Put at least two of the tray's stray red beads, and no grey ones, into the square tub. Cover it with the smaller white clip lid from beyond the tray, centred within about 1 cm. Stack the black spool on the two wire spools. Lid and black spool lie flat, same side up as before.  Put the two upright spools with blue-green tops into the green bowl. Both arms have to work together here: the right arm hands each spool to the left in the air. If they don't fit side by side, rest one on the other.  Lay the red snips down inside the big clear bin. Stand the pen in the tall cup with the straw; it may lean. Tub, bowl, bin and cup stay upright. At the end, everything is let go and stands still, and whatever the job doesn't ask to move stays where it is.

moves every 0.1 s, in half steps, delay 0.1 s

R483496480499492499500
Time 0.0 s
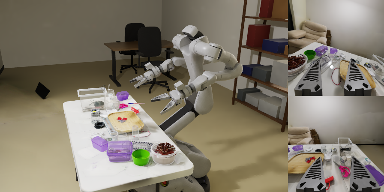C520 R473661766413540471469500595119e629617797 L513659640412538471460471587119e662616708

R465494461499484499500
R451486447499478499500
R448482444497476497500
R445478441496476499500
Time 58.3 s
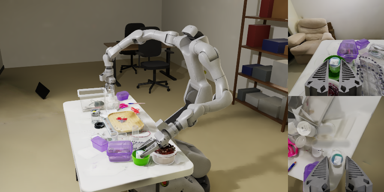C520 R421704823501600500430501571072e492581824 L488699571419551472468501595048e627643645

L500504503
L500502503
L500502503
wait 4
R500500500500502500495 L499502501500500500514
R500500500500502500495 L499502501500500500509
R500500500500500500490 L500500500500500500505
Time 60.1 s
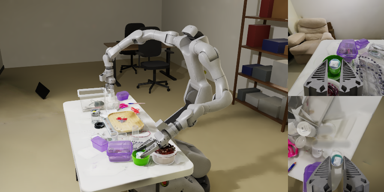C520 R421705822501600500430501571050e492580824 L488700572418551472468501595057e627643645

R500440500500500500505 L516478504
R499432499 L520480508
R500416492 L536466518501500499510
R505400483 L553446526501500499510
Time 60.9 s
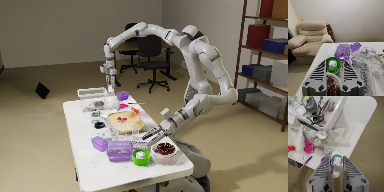C520 R427682812501600501427500568050e496568829 L497683581417550474471502596070e638640650

R542494440500494500500 L495478559503508500500
R539494437500492500500 L492478562501508501500
R539496437499492499500 L490480562500510500500
R537496436500492500500 L488482564500510500500
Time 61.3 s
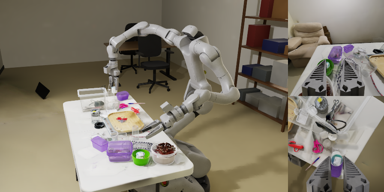C520 R434682800501600501423500564050e497568830 L495678592415549479477501597070e641639652

R539498437500492500500 L485480564501510501500
R540500439500492500500 L487482562501510501500
R540500439500492500500 L488484564501510501500
R542500440501492499500e488480483 L488486564501508501500
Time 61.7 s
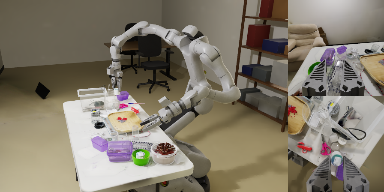C520 R441681787500600500420500560050e496567828 L491673605413547486484501599070e642639653

R537502439501490499500e484476476 L488488564501508499500
R524496432499490501500 L490488565501510499500
R527496429499490501500 L488488567501510501500
R529500430500490500500 L491492567501510501500
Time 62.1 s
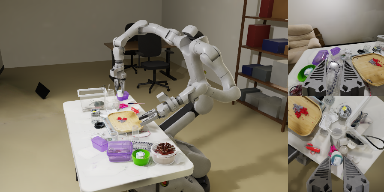C520 R449681774501600500417500555050e493564824 L488671618412547492491500600070e642639654

R527502432500490500500 L492494565500510500500
R526502430500492500500e477474455 L494494564499510501500
R524502429500492500500e477472449 L497498564499510501500
R517498428501490501500 L497498564499510501500
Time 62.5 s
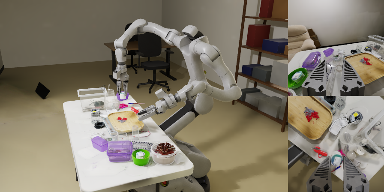C520 R454681760501600501414501551050e489561816 L486669631411546498498500600070e643639655

R519498426501490501500 L495500565500508500500
R519502429500490500500 L497502564500508500500
R517504428500490500500 L500504564499510501500
R517504428500492500500 L500506564499510501500
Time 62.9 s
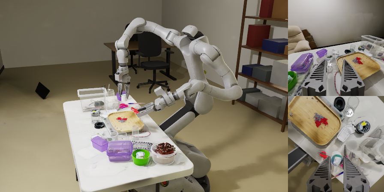C520 R458680746501600501411500545050e485558805 L485669645411545504505500600070e644638655

R516504426500492500500 L500506564499510501500
R516504426500492500500 L500506564500508503500
R517506425500492500500 L501508562500508503500
R517506425500490500500 L502508564500510500500
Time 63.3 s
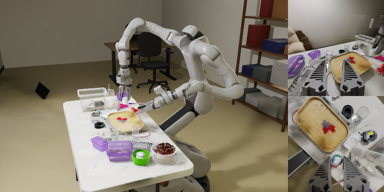C520 R461681731501600501408500540050e482558793 L485671658411543510512500599070e645637656

R517504425500490500500 L502508564500510500500
R519504426500492500500 L501508562499510501500
R520504428500492500500 L501508562499508501500
R519506429501492499500 L501510562499508501500
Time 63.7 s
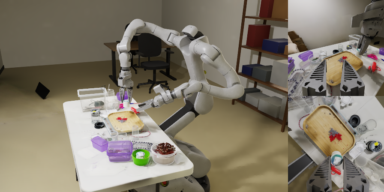C520 R463681716500600500406500535050e481559781 L484672672411543517519501598070e645637655

R519506435501492499500 L499508558499508501500
R518504456 L501506537
R516504466501496499500 L502506527500504500500
R514502466501496499500 L500504528500506500500
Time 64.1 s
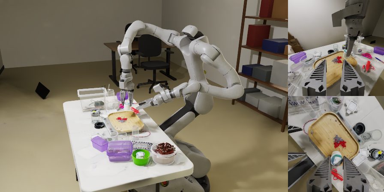C520 R465681707499600501405499531050e481560771 L484673681412542520523501597070e645637655

R515502464e508496463 L500504528
R514504472499496499500e508492469 L499504524499504501500
R507500473 L499504516
R502498477 L499502513
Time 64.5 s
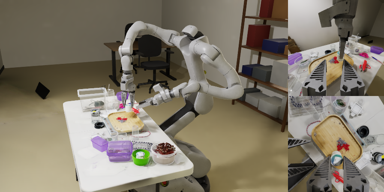C520 R468682701501600501404500529050e482560765 L484674687412542523526501597070e644638654

R501500484 L500502511
R505500486500498500500 L499502510500502500500
R508502486 L499500510
R508502486e510492479 L500500511
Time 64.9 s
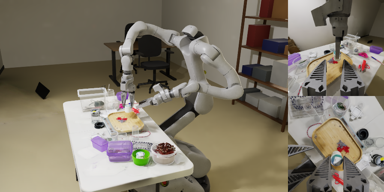C520 R467681698500600501404499528050e483560762 L484674689412542524527501596070e643638654

R507502487e510490479 L502502510
R501498487
R501498493
hold
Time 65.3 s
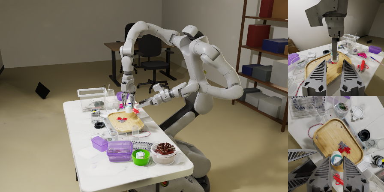C520 R468682697500600501404500527050e484559760 L484675690412542524527501596070e643638654

R501498496
hold
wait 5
L472512506
L448522511
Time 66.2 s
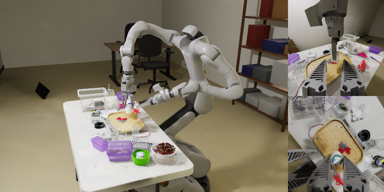C520 R468682696500600501404500527050e484559760 L483675692413542525527501596070e641640654

L441522504
L463510498
L470508499
L470514505
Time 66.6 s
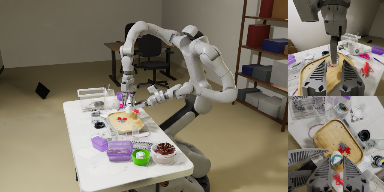C520 R468682696500600501404500527050e484559760 L475679693412542524527501596070e632645654

L469514503
L475510500
L480508500
L486506500
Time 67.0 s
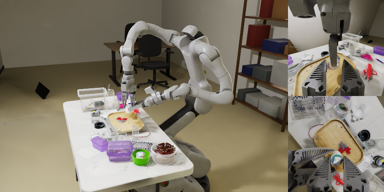C520 R468682696500600501404500527050e484559760 L470681694412542524527501596070e628647654

L489506500
L489508500
L487508502
L487506502
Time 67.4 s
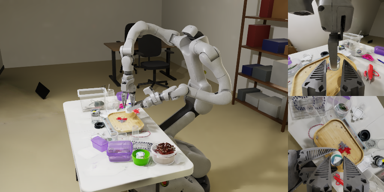C520 R468682696500600501404500527050e484559760 L468682694412542524527501596070e625648655

L487506502
L493504499501500501495
L496502499501500501495
L499500499500500500490
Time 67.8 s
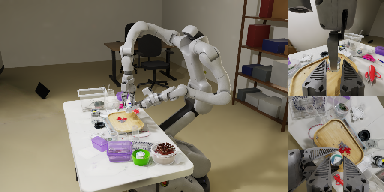C520 R468682696500600501404500527050e484559760 L466682694412541524527502596065e624649655

L501502501501502499490
L501502501501502499490
L499500501500500500490
L500502503500500500490
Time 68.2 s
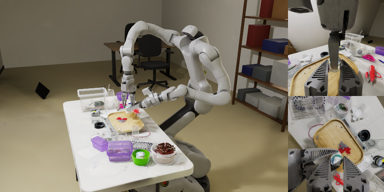C520 R468682696500600501404500528050e484559760 L466682694412541524527501596050e624649655

L500500500500500500490
L500500500500500500495
L500500500500500500495
L500500500500500500495
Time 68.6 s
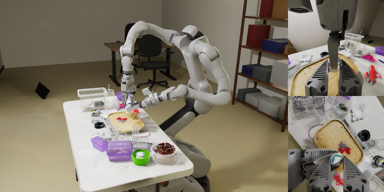C520 R468682696500600501404500528050e484559760 L466682694412541524527501596049e624649655

L500500500500500500505
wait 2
R500500500500498500514
R500500500500498500513
R499500501500500500508
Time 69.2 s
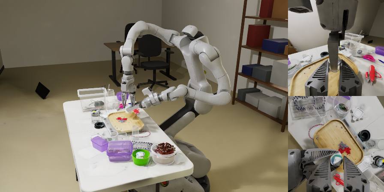C520 R468682696500600500404500527060e484559760 L466682694412541524527501596049e624649655

hold
R500482500
R500464500e510468496
R501442501e513454501
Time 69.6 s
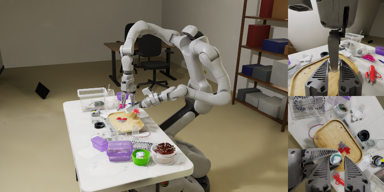C520 R468679696501600501404501527061e485557760 L466682694412541524527501596049e624649655

R497428503500498500500
R500434503
R502478527494484500500 L501500499
R509516551489472500500 L500500497
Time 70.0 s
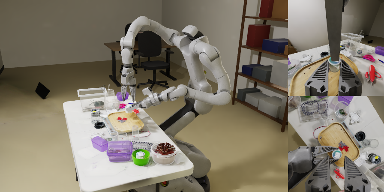C520 R468669699500600500402500522061e486550764 L466682694412541524527501596049e624649655

R516522541490480496500
R515520534490482496500 L508494469500496500500
R509526537489480497500 L516488440500490500500
R515528542490480496500 L522488437500490500500
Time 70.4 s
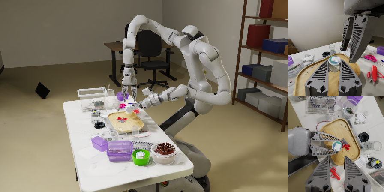C520 R470674708502600494400502505061e483550778 L467681687411541521524502597049e626648654

R512522531491484497500 L523490442501492499500
R510516521494488497500 L523490442501492499500
R507514518494490497500 L523490439501490499500
R507514518494490497500 L523492439501490499500
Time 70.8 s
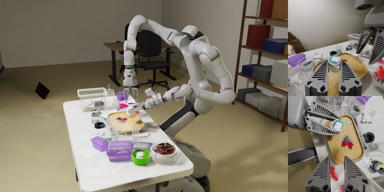C520 R472678713504599490400504495061e482552788 L471678673410541514517502599049e633645654

R509514520494488497500 L522492440501490499500
R507514521494488500500 L522492437501490499500
R506512520494490500500 L520492439501492501500
R507512518494490497500 L519494437501492501500
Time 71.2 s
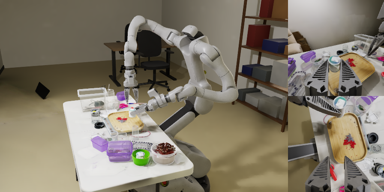C520 R473681718505599487401504486061e483553794 L475676659409541508510502599049e637642655

R507514518494490497500 L519494435501490499500
R507514518494488497500 L517496436501490499500
R507514518493488499500 L516498438501490499500
R507514518493490499500 L516500435501490501500
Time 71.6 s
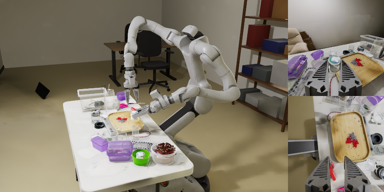C520 R474685722508598484403504478061e484554800 L478674645409541502503502600049e641641655

R509514517496490499500 L517502433501490501500
R509514517496488499500 L515502433501490499500
R507516518494488497500 L513502432501490499500
R507514518494490497500 L512504431500490500500
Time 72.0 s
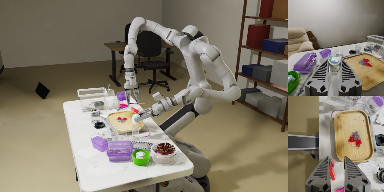C520 R475688726510598482405504470061e485556806 L482675631409542495495502600049e642640656

R507514515493490499500 L510506432501490501500
R509514517493488499500e509518531 L507502432501490501500
R509514517494488497500 L507502432501490501500
R510518518494490497500 L506506431501490501500
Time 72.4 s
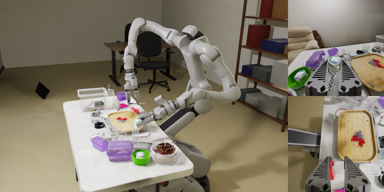C520 R476691730512597479408503462061e487558811 L484677616410542489488501599049e642640656

R510520518496490499500 L505508429501488501500
R510518518496488499500 L506506431499490501500
R512518520494488497500 L505506429499490501500
R512518520494490497500 L506508428500490500500
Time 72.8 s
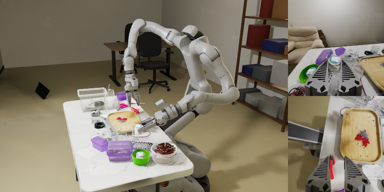C520 R477694734514596477411502454061e488560816 L486679602411542482480501598049e640641654

R509518517494490497500 L505506429501490501500
R507518518494488497500 L503506431500490503500
R509518520496488499500 L503506428499490501500
R509518517496490499500 L503504431499490501500
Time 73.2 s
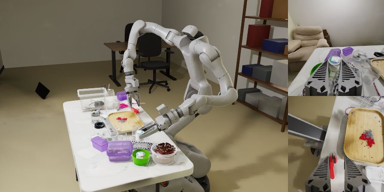C520 R478698738517596475415501447061e490563820 L488682588413542475473501596049e637642652

R507512510497494497500e509526520 L501500459
R506510511497496497500e510528521 L500508469
R506512514499496499500 L499514466500498500500
R507512513499494499500 L502514463
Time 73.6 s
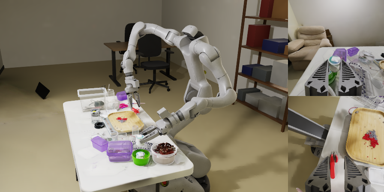C520 R478700740518595474418500443061e491566822 L488684580413542473470501595049e634642651

R506510508499494499500 L500508472499498501500
R506510508e507520513 L501508476e489506500
R506508508499498499500e509522514 L498506482499498501500
R504508507 L498504484
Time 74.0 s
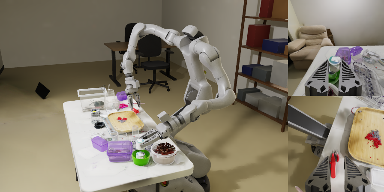C520 R479701741519595474420500441061e492568824 L489687575414542472469501595049e633643649

R506506506499498499500 L498502487
R504506504 L500504489
R504506507499496499500 L500502486500498500500
R504506507 L500502486
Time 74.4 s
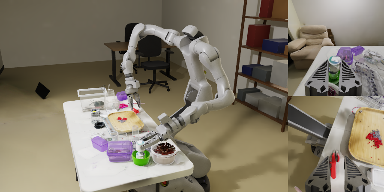C520 R479702742520594473421499439061e493569825 L489688574414542471468500595049e632643649

R504504504 L500500489
R503504503e504512507 L501500493
R503502503e504512507 L499496496
R503502503 L500496497
